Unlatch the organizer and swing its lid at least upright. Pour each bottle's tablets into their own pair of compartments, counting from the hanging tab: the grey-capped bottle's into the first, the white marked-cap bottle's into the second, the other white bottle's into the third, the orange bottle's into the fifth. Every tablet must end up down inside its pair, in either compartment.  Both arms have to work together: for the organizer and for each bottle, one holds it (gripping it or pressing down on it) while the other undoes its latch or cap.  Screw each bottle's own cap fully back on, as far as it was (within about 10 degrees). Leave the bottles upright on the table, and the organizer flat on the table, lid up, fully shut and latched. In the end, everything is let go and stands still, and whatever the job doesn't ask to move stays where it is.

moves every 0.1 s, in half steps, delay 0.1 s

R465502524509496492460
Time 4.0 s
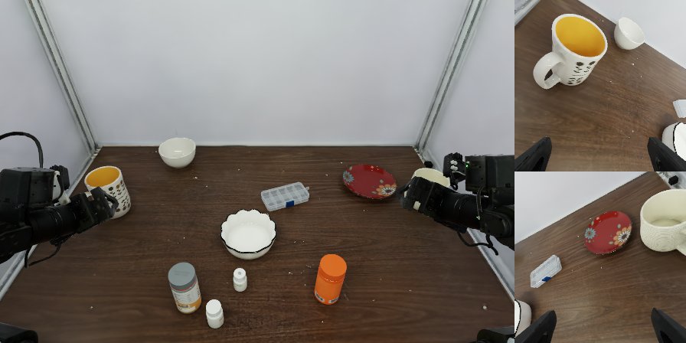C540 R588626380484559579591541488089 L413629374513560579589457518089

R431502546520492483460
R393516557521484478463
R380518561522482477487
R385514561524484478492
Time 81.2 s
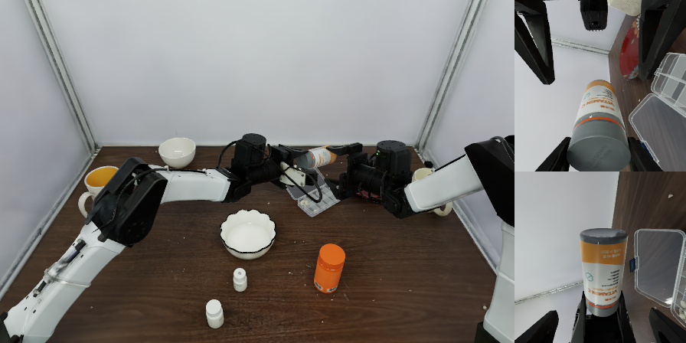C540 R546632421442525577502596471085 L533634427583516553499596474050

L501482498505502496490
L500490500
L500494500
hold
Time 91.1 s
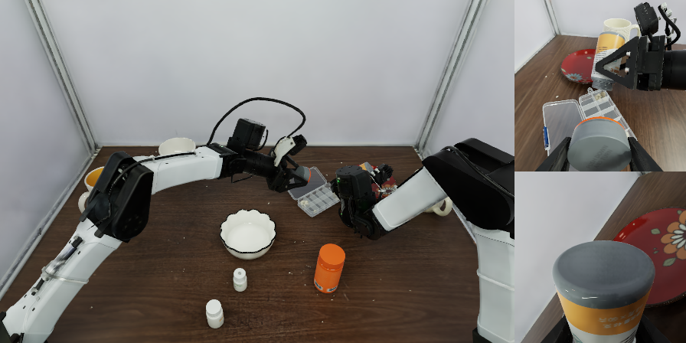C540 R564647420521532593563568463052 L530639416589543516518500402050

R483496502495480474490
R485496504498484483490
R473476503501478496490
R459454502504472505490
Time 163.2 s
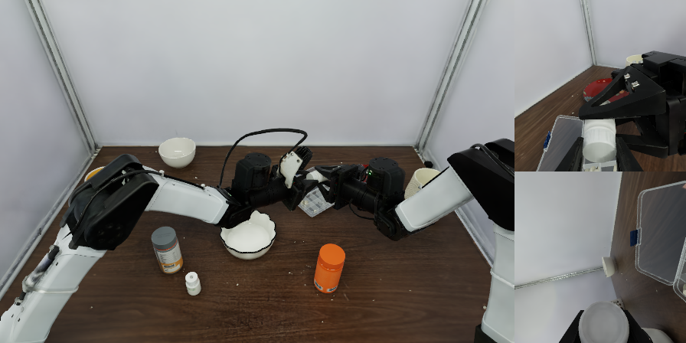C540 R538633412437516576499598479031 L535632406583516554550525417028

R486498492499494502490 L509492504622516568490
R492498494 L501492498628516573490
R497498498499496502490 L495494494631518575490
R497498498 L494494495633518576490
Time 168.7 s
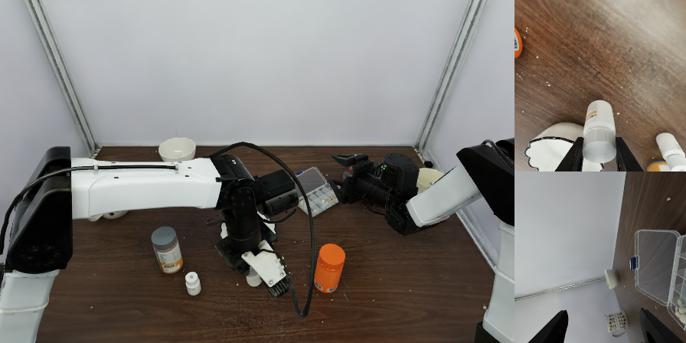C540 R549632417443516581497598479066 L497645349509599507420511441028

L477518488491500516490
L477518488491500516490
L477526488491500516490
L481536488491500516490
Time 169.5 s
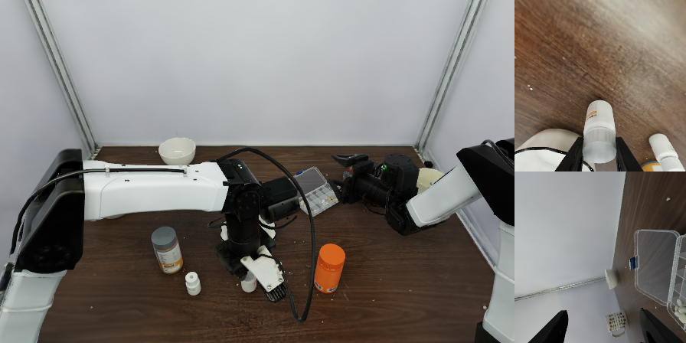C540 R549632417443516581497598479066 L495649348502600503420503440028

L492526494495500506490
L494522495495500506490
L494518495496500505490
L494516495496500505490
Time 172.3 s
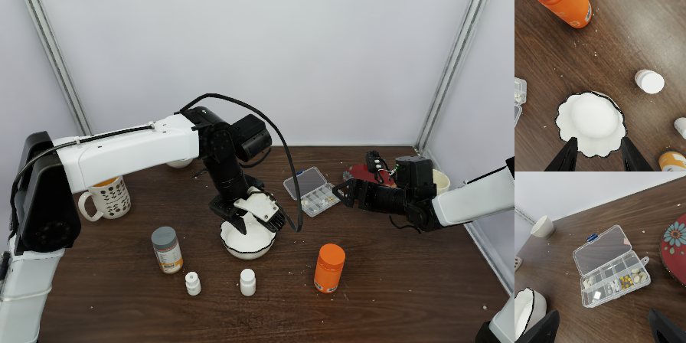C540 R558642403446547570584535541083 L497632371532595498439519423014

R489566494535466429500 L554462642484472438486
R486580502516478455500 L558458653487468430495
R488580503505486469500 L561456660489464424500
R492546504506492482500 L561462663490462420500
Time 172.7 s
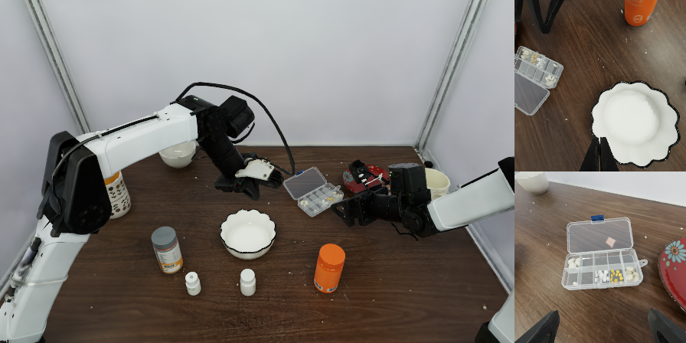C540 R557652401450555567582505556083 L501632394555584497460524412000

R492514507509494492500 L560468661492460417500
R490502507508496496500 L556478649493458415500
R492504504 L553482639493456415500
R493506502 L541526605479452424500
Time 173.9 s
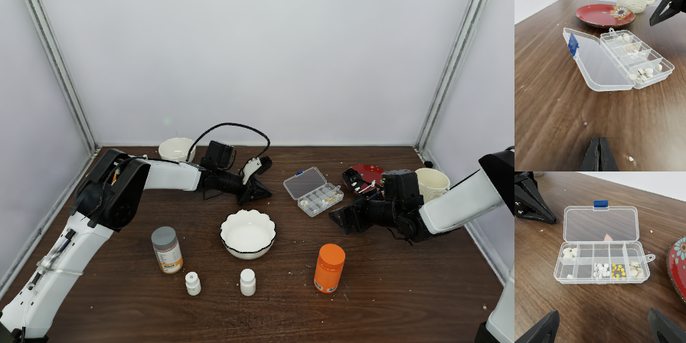C540 R556654402451554568581500559083 L509662423587547516520495402000

L519460514514500488500
L519460514514502488500
L519460514516502489500
L516464515514502491500
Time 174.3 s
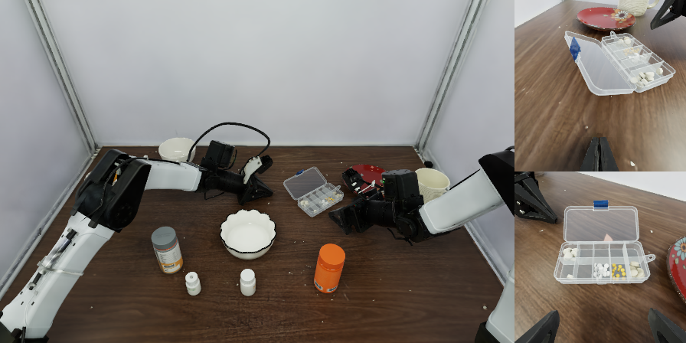C540 R556654402451554568581500559083 L510660424588545516520496402000

L512472511512502491500
L507482508506502495500
L502496501
hold
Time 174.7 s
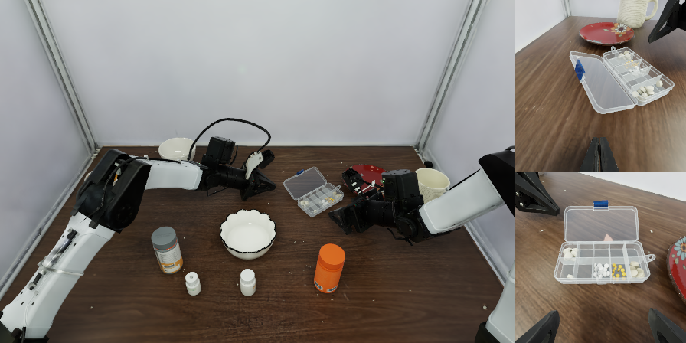C540 R556654402451554568581500559083 L512656425590540518519501402000

L498504499
L498506499
L497504500
L497504500
hold
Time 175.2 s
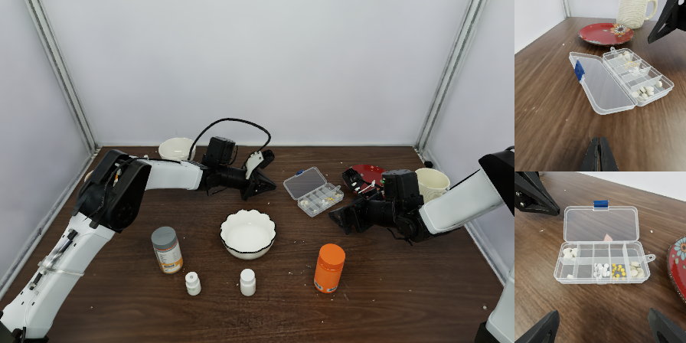C540 R556654402451554568581500559083 L512657425590540518519501402000

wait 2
R492508514502502501500 L502510501
R485518526504502501500 L506518502
R478536533502502501500 L510526503
R473546540 L514532501
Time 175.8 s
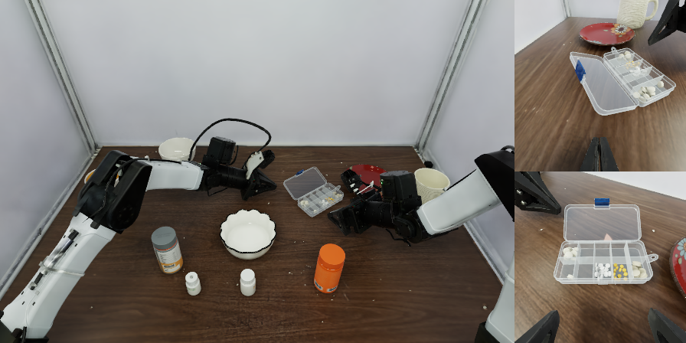C540 R555658403451555567581500559083 L513658426590540518519501402000

R481526536 L513522500
R487504528505502504500 L510510497
R496496519 L507498498
R496496515 L504494501
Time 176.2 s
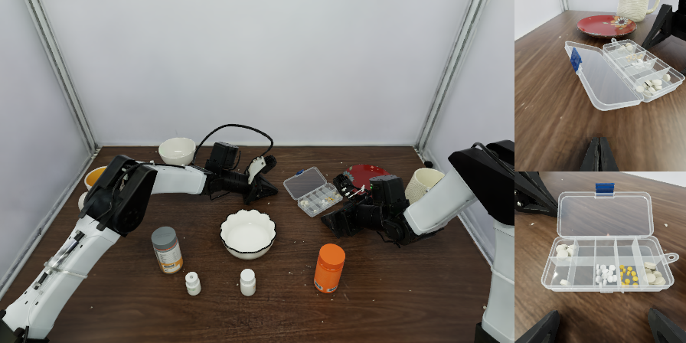C540 R552662405451555567581500559083 L514662426590541517518500402000

R493498520 L503494502
R489500524 L503494502
R492502521 L515498504
R493502512 L526504505498498503500
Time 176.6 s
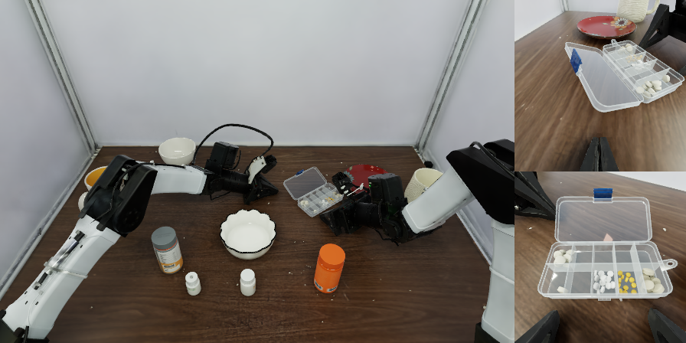C540 R551661408451554568581499559083 L514661426590541517518500402000

R498504506 L540502507500498503500
R498504506 L544508508499498502500
R498504506 L528516503
R498504506 L510520503496496505500
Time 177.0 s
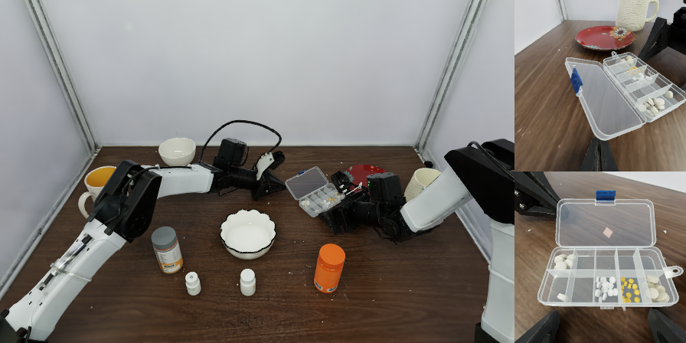C540 R551661408451554568581499559083 L521658427591538517517502401000

R499502504 L502502501494494508500
L504476505494492508500
L514454501495490506500
L524440491496490505500
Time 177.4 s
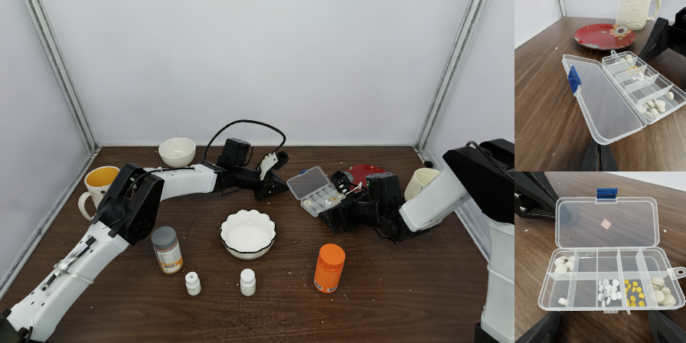C540 R551662409451554568581500558083 L523657427590540517519500402000

L532444474492488504500
L537438463488486503500
L538432459483482502500
L537428457479478502500
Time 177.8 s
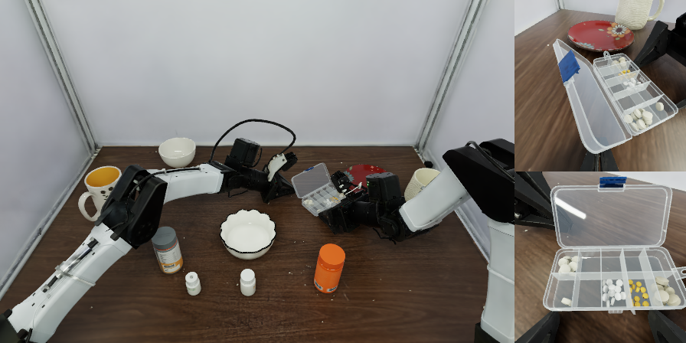C540 R551662409451554568582500558083 L528658421588545517522493403000

L533438459476476502500
L529454461473474503500
L526472465472474501500
L523484469472474501500
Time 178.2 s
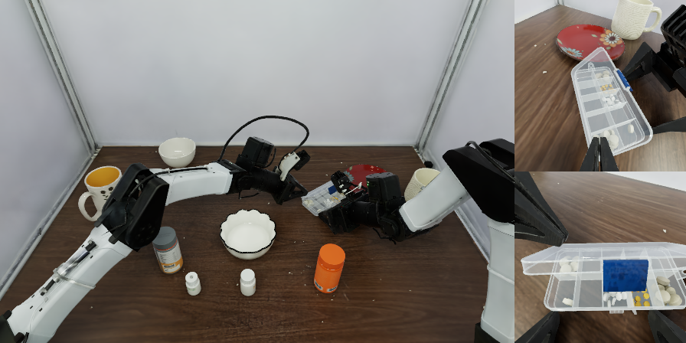C540 R551662409451554568582500558083 L534654415586548518529483406000

L514498478477478501500
L506504485483482500500
R507498488 L496500495490486500500
R516496475498500499500 L493496500496490502500
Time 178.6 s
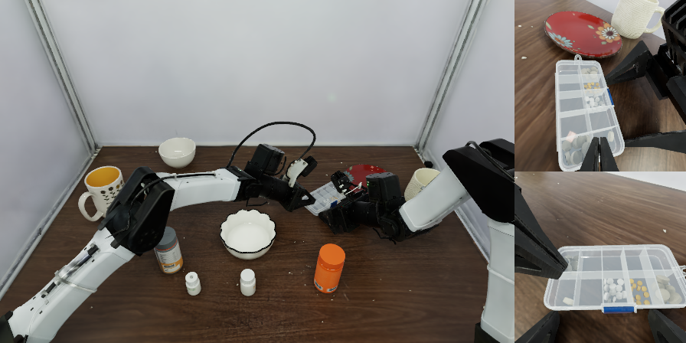C540 R551662409451554568582500558083 L538656410585550519536471411000

R521486468 L490508500496492505500
R525474463500500500500 L490520500499494504500
R523474469500500500460 L490520500499494504500
R515480476500500500460 L490520500501494506500
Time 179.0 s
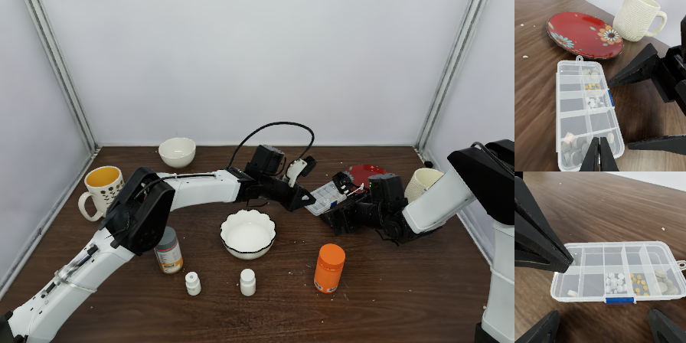C540 R552659406451553569582500558070 L539656410585548520537471412000

R513496480498498499460 L488520499497494508500
R512508477496498499460 L487520498498494509500
R512508477494498498461 L487520498497496508500
R509506477496498499480 L488520496498496509500
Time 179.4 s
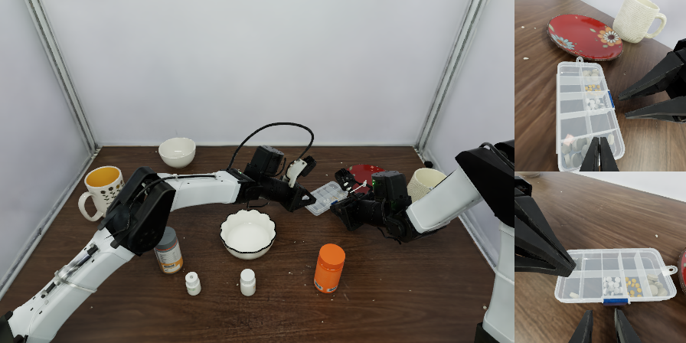C540 R553658406452553570582500557000 L539656410586548520537471412000

R509502482 L488520496497496508500
R503496490 L488518496496496509500
R501496496 L488518496496498509500
L490518497494498508500
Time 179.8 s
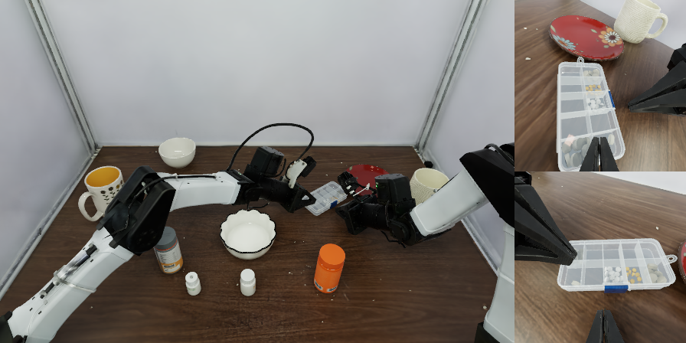C540 R554658404451554569582500558000 L539656410585548522538472412000

L491518496495500506500
L492518497495500506500
L492516497496500505500
L494516498
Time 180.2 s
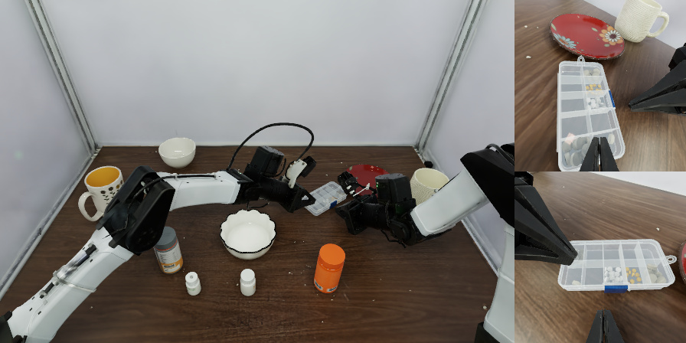C540 R554658404451554568581500558000 L538656410584549522539472412000

L494514498
L496514499
L496514499
L497514498
L497512498
L497512498
L497512498
L497512498
L497512498
L497512498
L497512498
L498512496
L498512496
R501506508 L497512498
R502510517 L498512499
R507516525 L498512499
R507524530 L500512497
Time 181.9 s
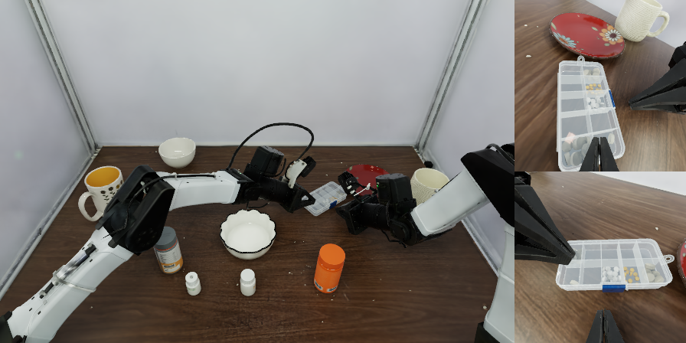C540 R555659404451554569582500558000 L538656410584549521539472412000

R501518528 L498512499
R494502528504496501500 L498512499
R492496521506496499500 L498510499
R490496520504496501500 L500510497
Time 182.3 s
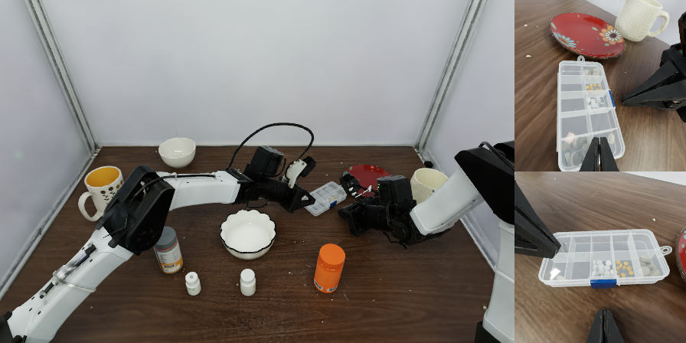C540 R557662405452556568582501557000 L538656410584549521539472412000

R491496518 L498510499
R491496518 L498510499
R487498520 L498510499
R487500518 L498510499
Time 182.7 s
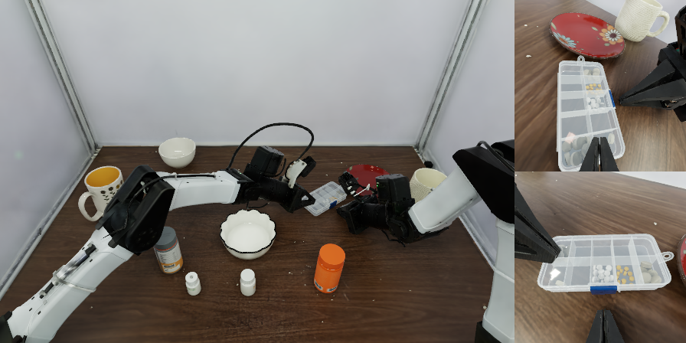C540 R556661407451555568581500558000 L538656410584549521539472412000

R482500517 L498510499
R484500515 L498510499
R486498512 L498510499
R489500504 L498510499
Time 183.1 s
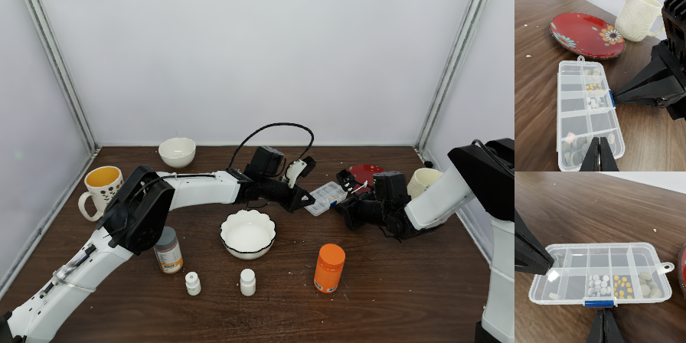C540 R555661410451554569581500558000 L538656410584549521539472412000

R490502500 L498510499
R493502500 L498510499
R490502500 L500510497
R490502500 L500510497
R493500500 L498510499
R494498501 L498510499
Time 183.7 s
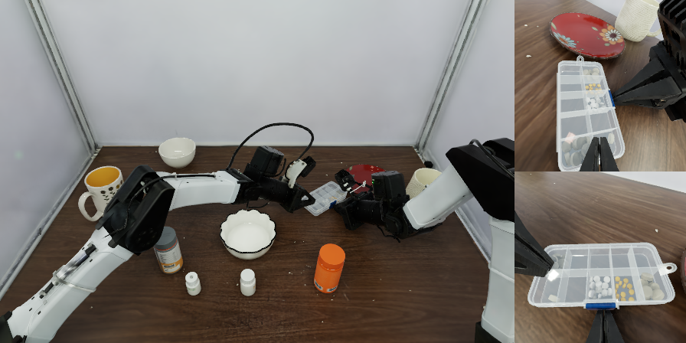C540 R554662410451554568581499558000 L538656410584549521539472412000

R494498501 L498510499
R497498500 L498510499
L498510499
L498510499
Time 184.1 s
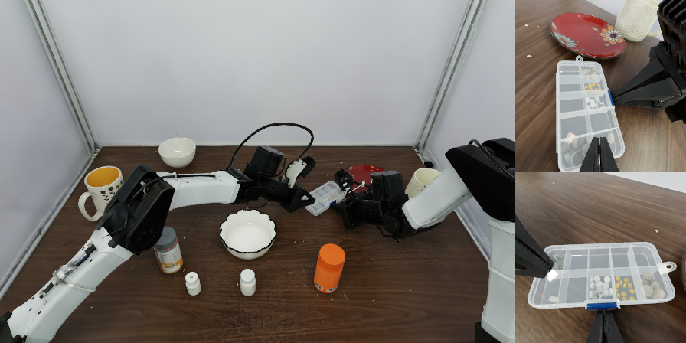C540 R554662410452555569582499558000 L538656410584549522539472412000

L498510499
R510482483 L498510499
R522466464 L498510499
R527428457510498503500 L500474500502500497500
R532394454518498506500 L503438502506500492500
R533384465524500505540 L500406503511500488540
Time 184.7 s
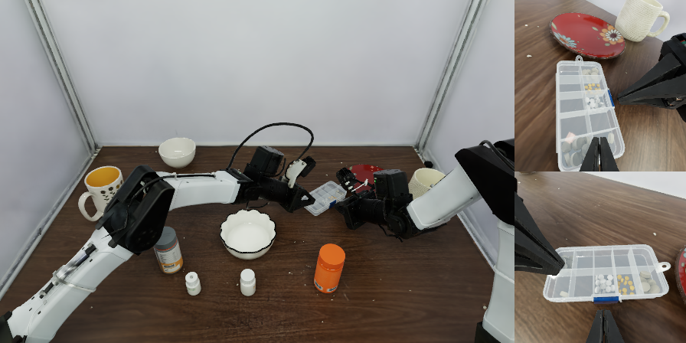C540 R554653407450551570581499559000 L538656410584550521539471413000

R530396473522500504540 L499372504515500484540
R532434474514502501536 L492354507519500482536
R529466474507502498507 L486346512523498479508
R528498476 L491338518526498475500
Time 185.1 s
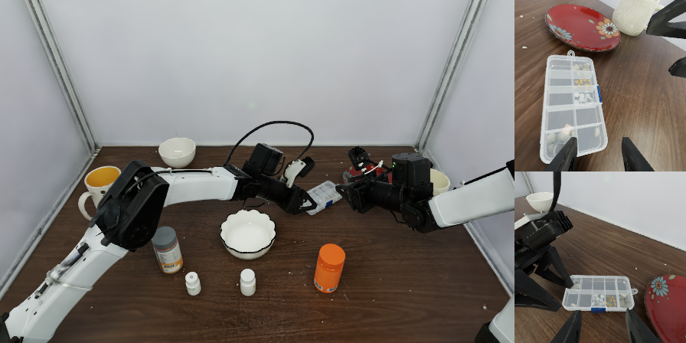C540 R555636406447538576581495558044 L535654406582555518540469414044

R524512478496502495500 L498330526530498470500
R523518479496502495500 L517324535535500463500
R523518479496502495500 L529312539540502460500
R523516482 L535306541541502458500
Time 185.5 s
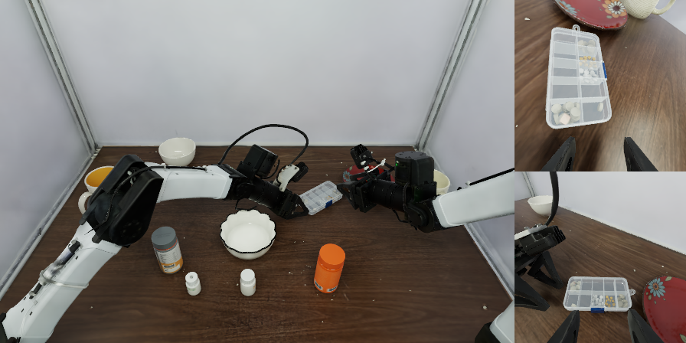C540 R556635406448538576581495558044 L530658404578560517543468416044

R523514482 L536304539541502458500
R518510486 L536304539541502458500
R510502493 L537302540542502457500
L537308540541502458500
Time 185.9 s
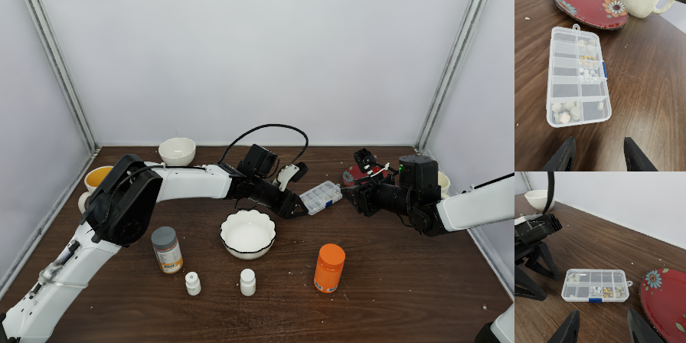C540 R558637404449540576581494558044 L530655404579560517543468415044

L534328538537502460500
L530368530532502467500
L523420519523502475500
L517468510515502484500
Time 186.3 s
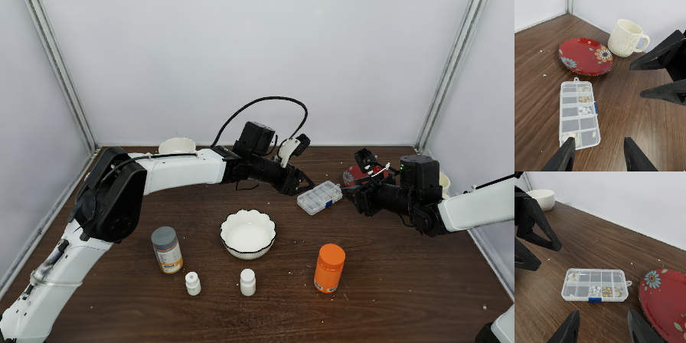C540 R558637404449540576581493558044 L533634409586546524539474412044

L514498505507502490500
L510506503505502494500
L506514502
L503522500
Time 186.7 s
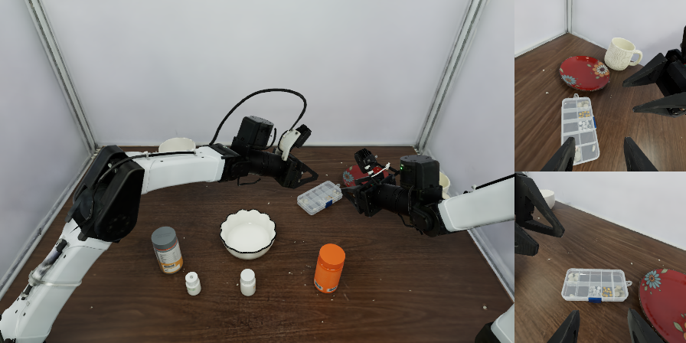C540 R558637404449540576581493558044 L535630410588540526537477410044

L501528498
L500532497494500505500
L500530497494500505500
L500528497494500505500
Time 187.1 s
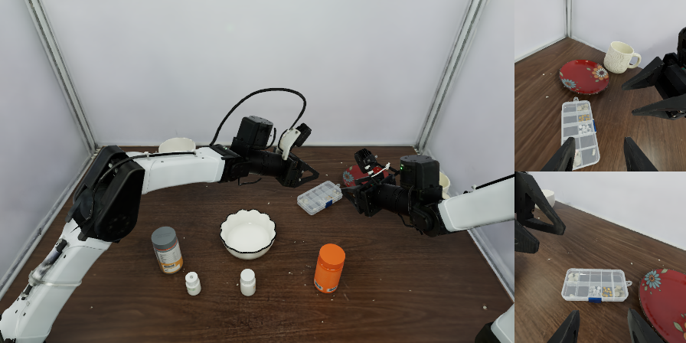C540 R558637404449540576581493558044 L535630410589539526536477410044

L500524497495500504500
L498516499
L498506499
L498502499
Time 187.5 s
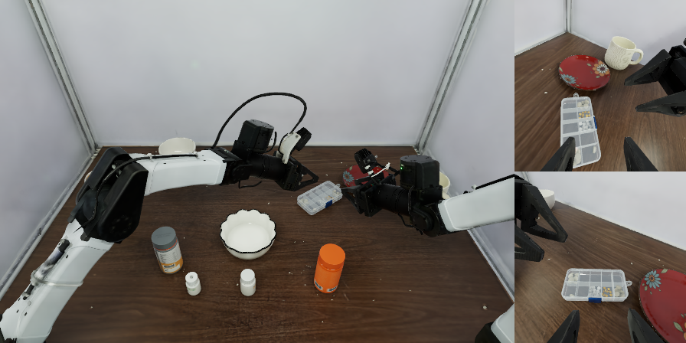C540 R558637404449540576581493558044 L535633410588540525537476410044

hold
hold
hold
hold
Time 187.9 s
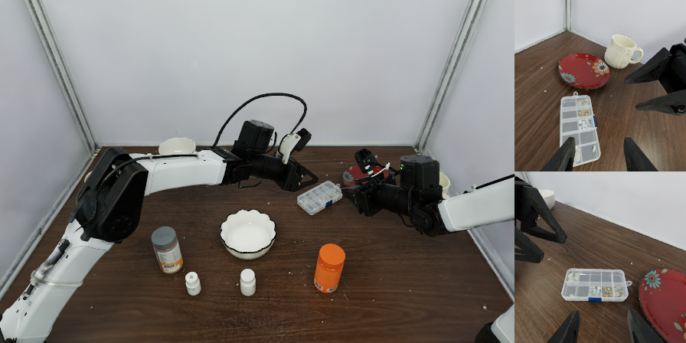C540 R558637404449540576581493558044 L535633409588541525537476410044

hold
hold
hold
hold
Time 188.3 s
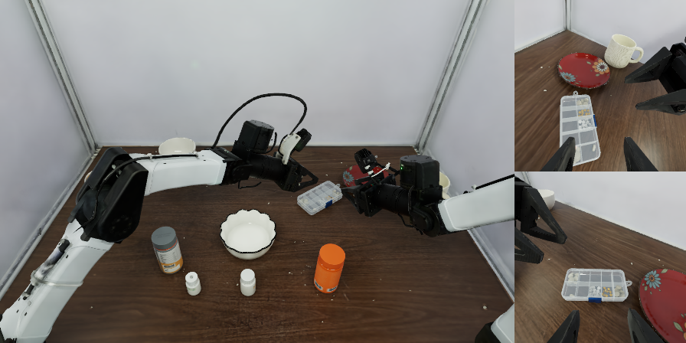C540 R558637404449540576581493558044 L535633409588541525537476410044

hold
hold
hold
hold
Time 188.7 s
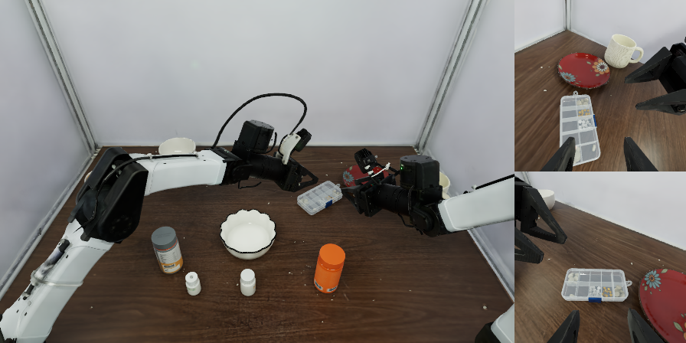C540 R558637404449540576581493558044 L535633409588541525537476410044

hold
hold
hold
hold
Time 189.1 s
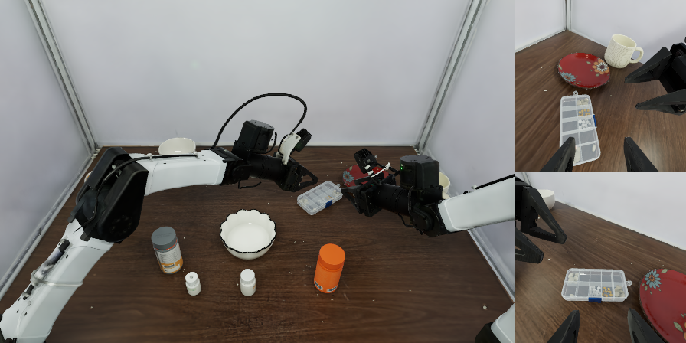C540 R558637404449540576581493558044 L535633409588541525537476410044

done
